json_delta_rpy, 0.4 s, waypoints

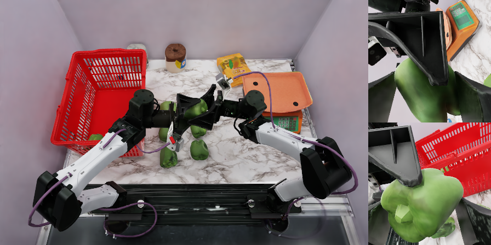R 256 17 296, 10 99 13, 92 -4 -40, 88. L 243 8 308, 7 -98 -16, -31 13 -94, 81. Camera -159 45 959, 49 0 -87, 0 -100 0

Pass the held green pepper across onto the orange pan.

{"right": {"position": {"x": -2.0, "y": 0.0, "z": 1.3}, "rotation": {"roll": 0.1, "pitch": 0.0, "yaw": 0.9}, "grip": 0.45}, "left": {"position": {"x": 1.7, "y": 1.0, "z": -1.6}, "rotation": {"roll": 0.2, "pitch": 0.3, "yaw": 0.4}, "grip": 1.00}}
